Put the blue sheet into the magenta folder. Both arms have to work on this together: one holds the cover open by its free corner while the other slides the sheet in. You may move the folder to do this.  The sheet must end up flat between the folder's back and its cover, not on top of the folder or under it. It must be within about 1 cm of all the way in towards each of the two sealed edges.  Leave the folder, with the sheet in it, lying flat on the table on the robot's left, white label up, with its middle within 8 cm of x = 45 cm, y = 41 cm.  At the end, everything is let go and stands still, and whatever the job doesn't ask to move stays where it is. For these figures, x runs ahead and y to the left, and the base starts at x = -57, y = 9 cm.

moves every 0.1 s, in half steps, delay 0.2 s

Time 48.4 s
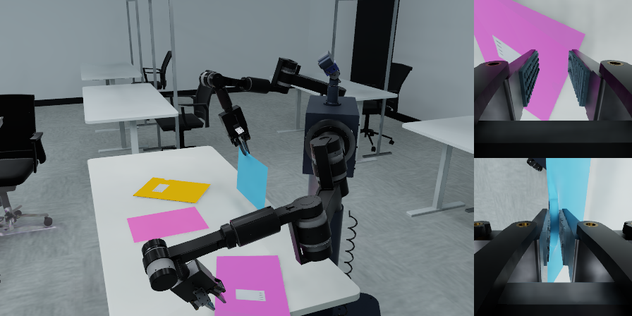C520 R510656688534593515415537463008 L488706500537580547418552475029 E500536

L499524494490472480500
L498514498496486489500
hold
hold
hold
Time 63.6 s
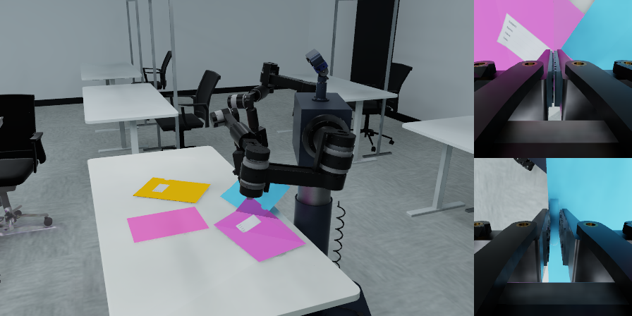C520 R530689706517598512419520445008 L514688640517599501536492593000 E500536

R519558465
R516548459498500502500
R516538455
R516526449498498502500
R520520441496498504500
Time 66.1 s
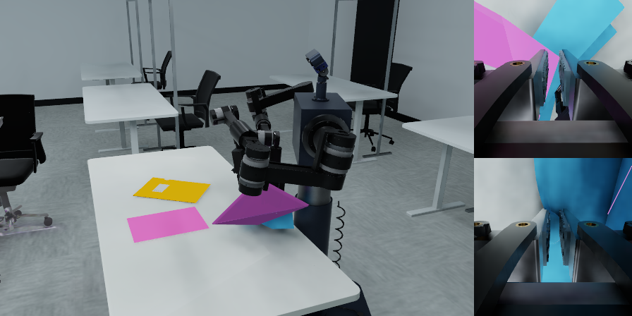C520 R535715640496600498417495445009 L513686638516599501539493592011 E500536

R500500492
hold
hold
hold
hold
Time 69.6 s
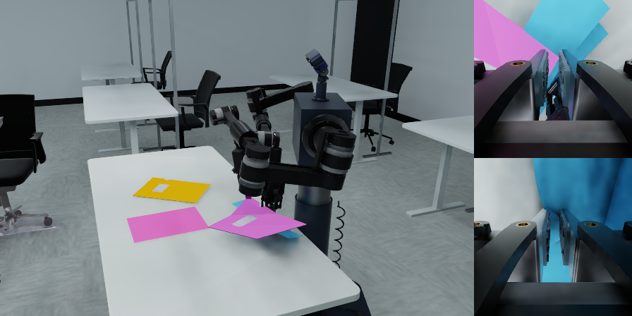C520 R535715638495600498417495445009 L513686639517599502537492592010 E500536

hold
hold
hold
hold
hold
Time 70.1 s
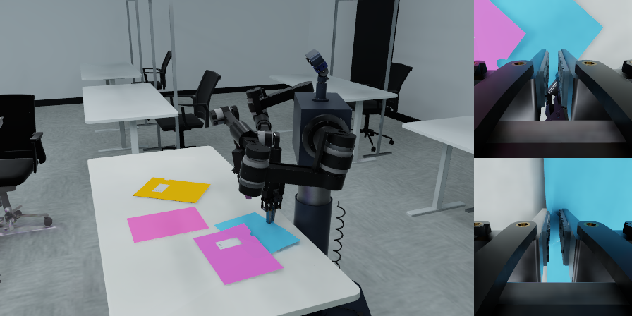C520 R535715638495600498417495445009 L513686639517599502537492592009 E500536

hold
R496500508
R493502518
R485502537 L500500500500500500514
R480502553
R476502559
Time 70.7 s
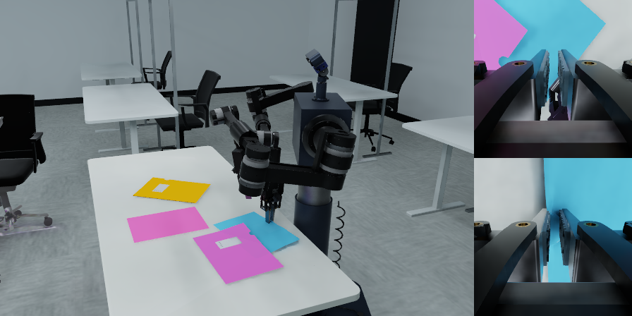C520 R534715641495600498417495445009 L513686639517599502537492592010 E500536

R476502561 L500500500500502500496
R474502561
R472504561 L500500500500500500504
R480502551 L500500500500500500512
R484502543 L500500500500500500511
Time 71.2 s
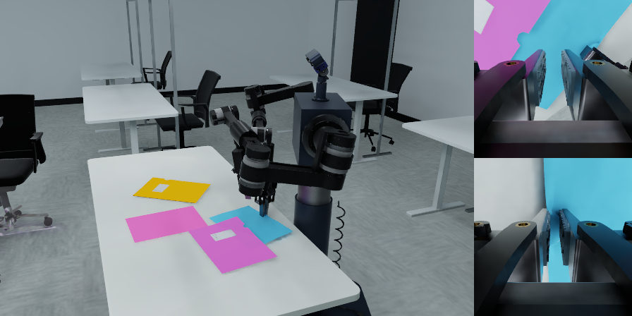C520 R528715656495600498417495444009 L513686639517599502538492592015 E500536

R489502526 L500500500500500500509
R496500510 L500500500500500500505
R498500502500500500517
R500500500500500500517
R500500500500500500513
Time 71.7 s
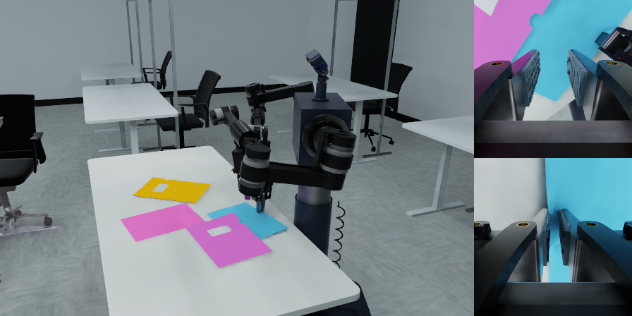C520 R526716663496600497417495445010 L513686639517599502538492592027 E500536

hold
hold
hold
hold
R500496500500500500507
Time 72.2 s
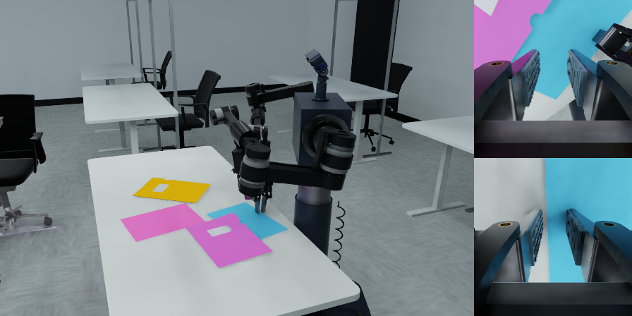C520 R526716663496600497417495445023 L513686639517599502538492592027 E500536

R500492500500500500507
R500480500500500500506
R500468500
R498474500
R498484500
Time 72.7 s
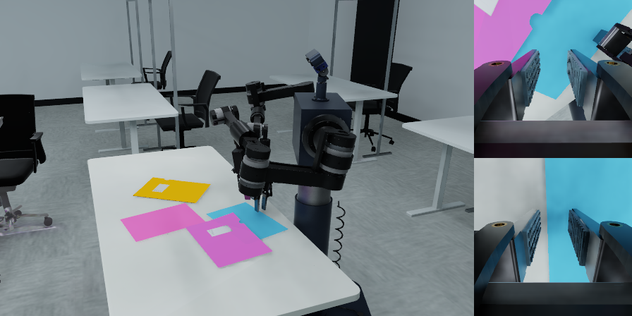C520 R526712663496600497417495444028 L513686639517599502538492592027 E500536

R500492500
hold
hold
hold
hold
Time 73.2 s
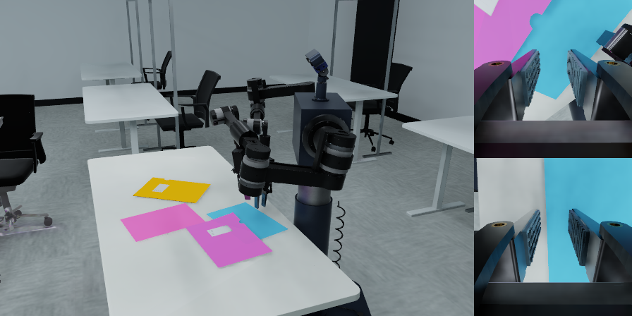C520 R525709663496600497417495444028 L513686639517599502538492592027 E500536

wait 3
B498495495
B496491489
B494486484
B493484482
B493483480
B493482480
B493482479
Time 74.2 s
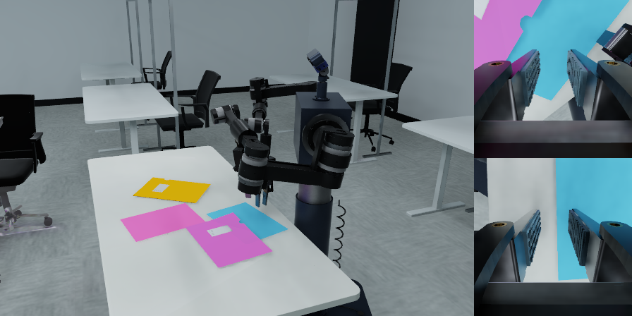C520 R527709669495600497415495447028 L514686645517599502540492591027 E500536

B492482479
B492483479
B492483479
B492483480
B493483480
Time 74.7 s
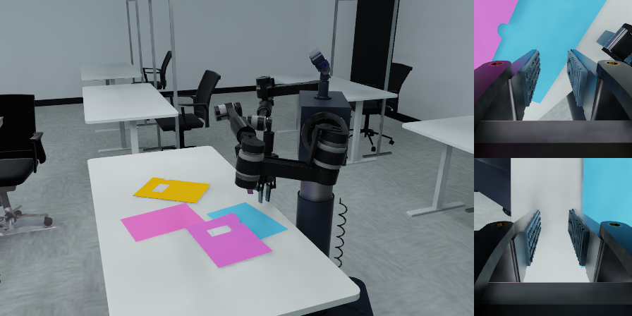C520 R531709677495600498413495451028 L517686654517599501544492589027 E500536

B493482480
B495487485
B496491490
B498496495
hold
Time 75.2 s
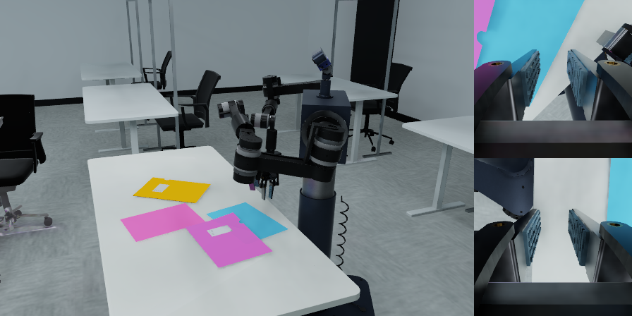C520 R534709685495600498411495455028 L519686662517599500548492587027 E500536

hold
hold
hold
R492500513 L496504499498504502500
R482500525 L491506495497508505500
R464498553 L484514490494514511500
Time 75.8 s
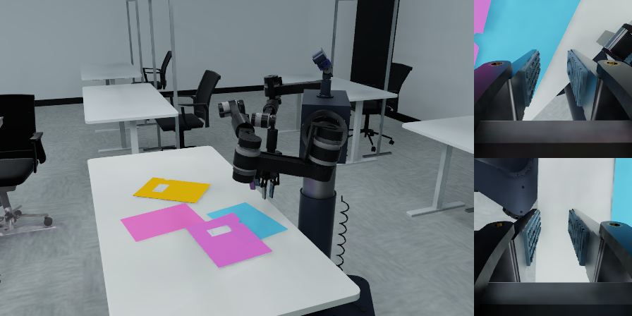C520 R535709687495600498411495455028 L520686663517599500550492586027 E500536

R448498576 L476520488491520518500
R436498594 L469522485489524520500
R428498605 L467526483487528520500
R425498610 L465528484485528521500
R427498609 L465526484483526521500
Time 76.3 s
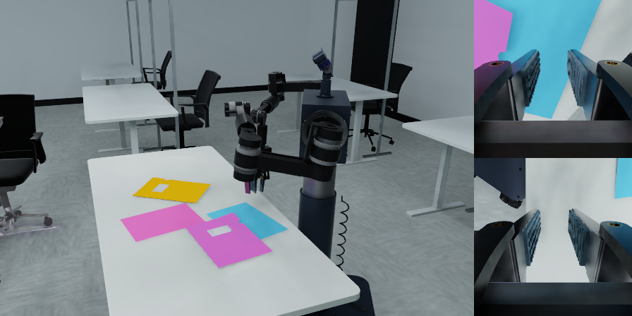C520 R523709705495600498411495454028 L514691660502600490564506577027 E500536

R432498603 L467526483483526521500
R432498601 L469526483483526521500
R446498578 L469526483481524519500
R461498557 L469528483481522517500
R481498532 L473534486486516512500
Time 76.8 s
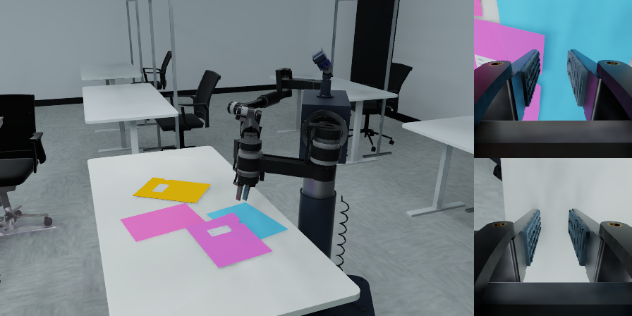C520 R505708732496600498411495455028 L504698655478595477577531556027 E500536

R492500513 L478538489489510510500
R496500503 L484536490495506507500
L491536493
L493526497
L498516498
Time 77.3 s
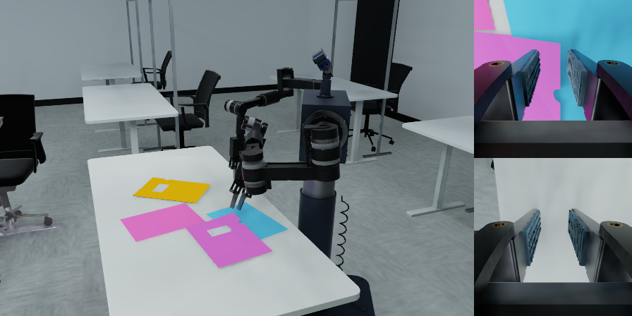C520 R501708738496600498411495456028 L498707652466589471579544543027 E500536

L498506498
hold
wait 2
L497502505502488510500
L495502507504476522500
L494504511508466533500
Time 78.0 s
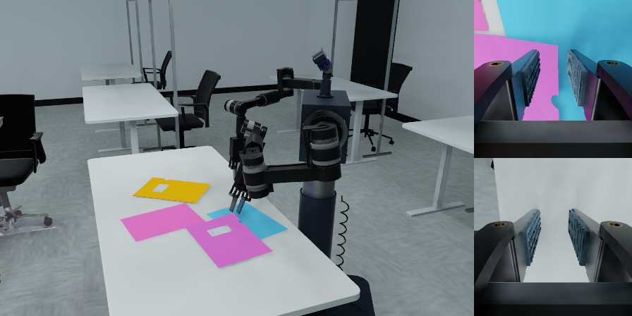C520 R501708738496600498411495456028 L497710652465589471577545545027 E500536

L492506513509456543500
L493506507508466533500
L496504501506478521500
L492502489502488512500
L491502483
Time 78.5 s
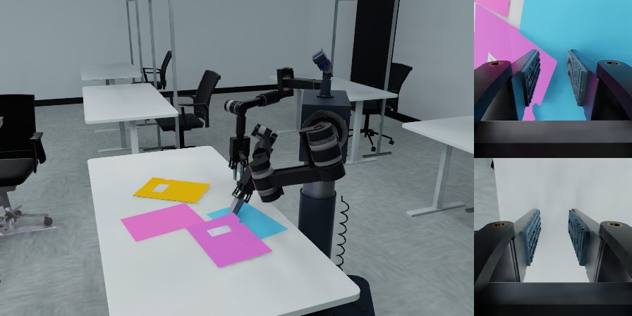C520 R501708738496600498411495456028 L495711654451579463543559568027 E500536

L491498483500498498500
L491492485
L494478489497496496500
L497466492495492493500
L496456490494488489500
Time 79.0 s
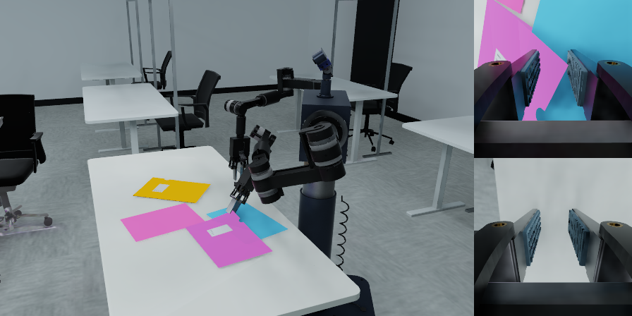C520 R501708738496600498411495456028 L493710650451578461539560570027 E500536

L496452488494486487500
L493452485491486485496
L493452483491484485500
L493456483494488489486
L493462485497494492488
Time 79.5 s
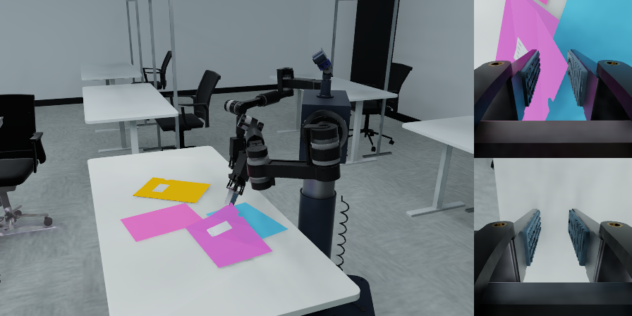C520 R501708738496600498411495456028 L492698647466580450537560571026 E500536

L494474489497496496487
L497484494498496498495
L500494498500498500492
L502500502
hold
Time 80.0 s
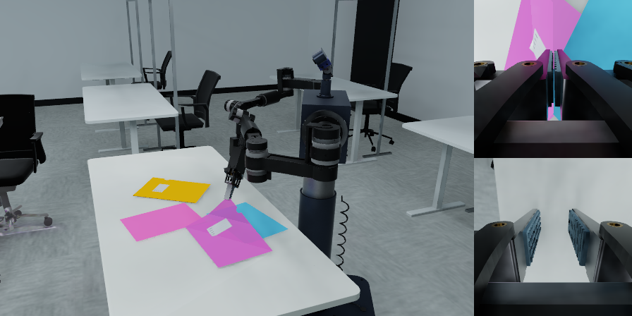C520 R501708738496600498411495456028 L490691644473580446536561571001 E500536

hold
hold
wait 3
R506500487500498500500 L499498494506500497500
R510500476500496500500 L498496488511500494500
R516502449502492500500 L494492477524498488500
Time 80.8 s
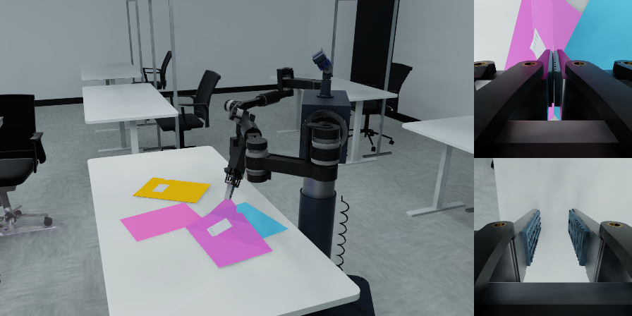C520 R501708738496600498411495455028 L491691643473580447537560571000 E500536

R524502425502490498500 L492492467534498482500
R531502406502488498500 L491492459541498479500
R533502397502488498500 L493494459545500478500
R536502392502488498500 L491496461539498481500
R536502392502488498500 L490498465534498484500
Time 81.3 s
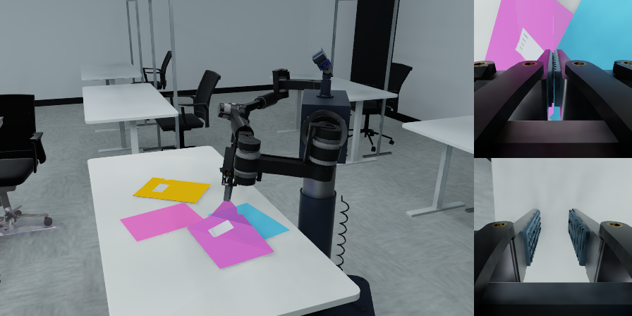C520 R506708720496600499414496448028 L490690637486595472544531584000 E500536

R537502392500490498500 L494500477522498488500
R535502393 L496500487511498494500
R537504392502496500500 L499500496
R537504393502498498500
R533506403
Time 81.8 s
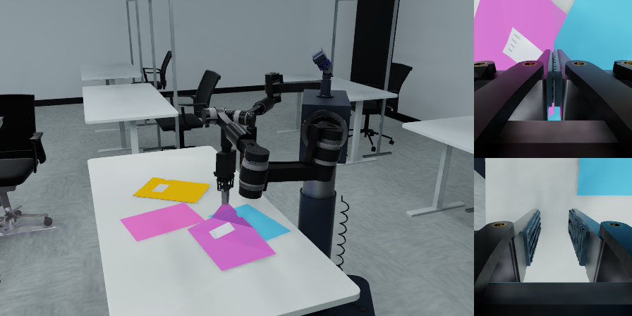C520 R515709691498600499418498442028 L488690630497600494545507589000 E500536

R531508418502500498500
R523514443
R513518467
R506516485
R501514496
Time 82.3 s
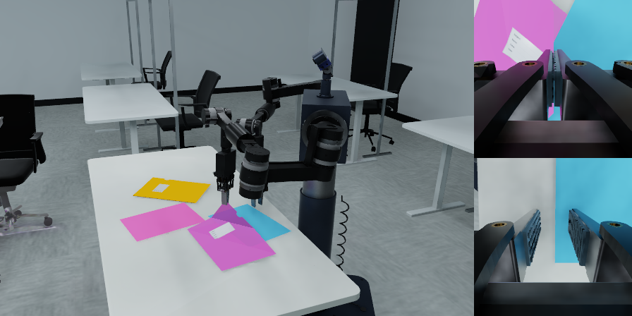C520 R522712670500600501418500442028 L489690630497600494545507589000 E500536

R500508500
hold
hold
hold
hold
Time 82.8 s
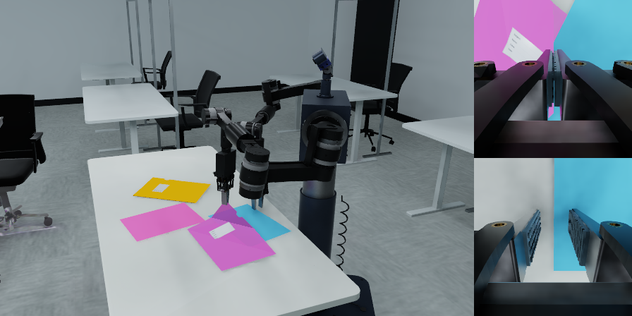C520 R523714669500600501418500442028 L489690630497600494545507589000 E500536

hold
R502500498
R501502496
R501502496
R501502496
R501502496
hold
R502500498500502500500
R502500498
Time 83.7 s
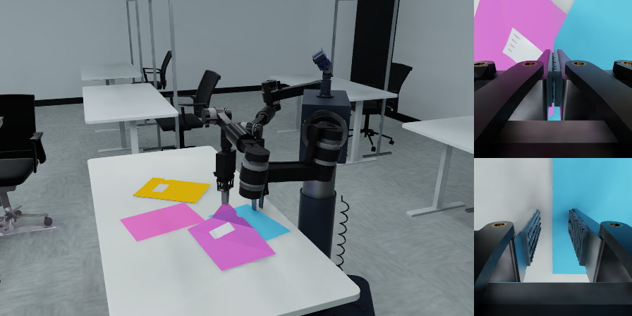C520 R523714668500600501418500442028 L489690630497600494545507589000 E500536

R501502496
R501502496
R503502495
hold
hold
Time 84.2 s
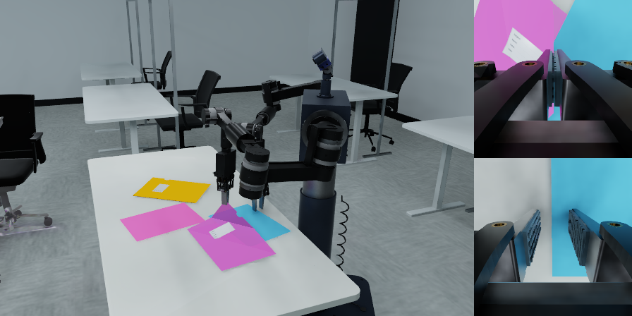C520 R523715667500600501418500443028 L489690630497600494545507589000 E500536

R500502498
R501502496
R503502495
R501502496
hold
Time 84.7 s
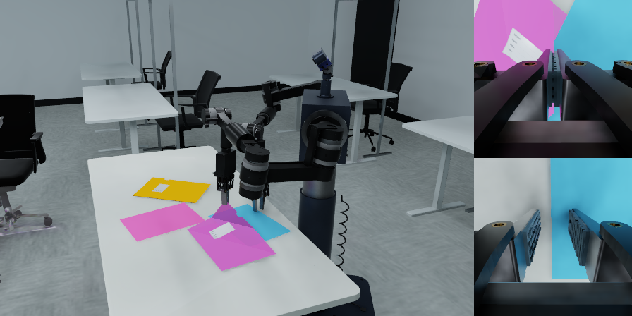C520 R524715667500600501418500443028 L489690630497600494545507589000 E500536

R502502498
R501504496
hold
hold
R500502500
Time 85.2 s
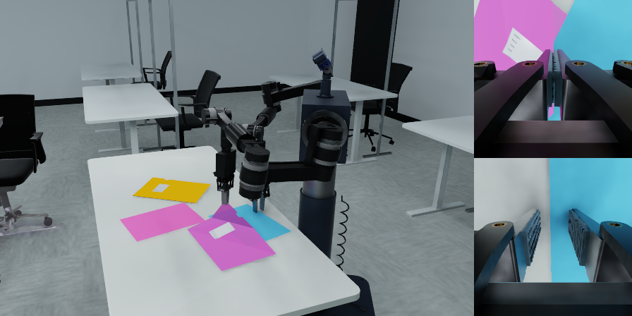C520 R524716666500600501418500443028 L489690630497600494545507589000 E500536

hold
R500502500
R500504500
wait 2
R500502500
R500504500
R500504500
hold
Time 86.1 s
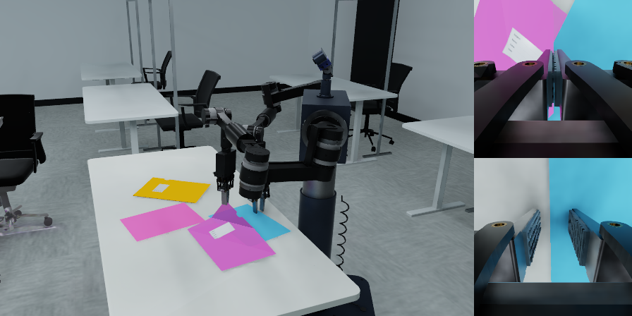C520 R524716666500600501418500443028 L489690630497600494545507589000 E500536

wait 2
R500498500
R500496500
hold
R500498500500500500472
R500496500500500500472
R500498502500500500483
